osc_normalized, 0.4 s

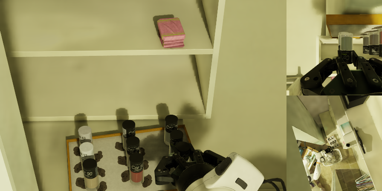R 557 -385 885, 79 -51 -33, 54 84 0, 27. Camera 169 65 1504, 57 -52 -63, -68 -74 -1

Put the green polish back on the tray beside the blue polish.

[0.000, 0.001, -0.069, 0.000, 0.000, 0.000, 1.00]
